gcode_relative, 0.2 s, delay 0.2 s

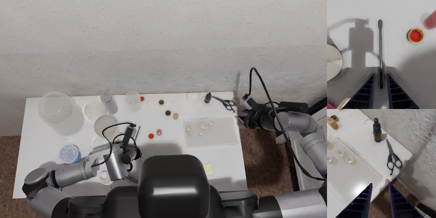R 405 -357 113, 43 43 -80, 71 -71 0, 33. L 294 134 15, 40 -14 -91, -32 -95 0, 24. Camera 42 -5 1254, 33 -1 -94, -4 -100 0

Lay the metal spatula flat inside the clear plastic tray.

T1 G91 G1 X0.0 Y0.0 Z0.0 A0.0 B0.0 C0.0 S33.9
T2 G91 G1 X0.0 Y-0.6 Z3.6 A0.0 B-0.1 C0.1 S0.0
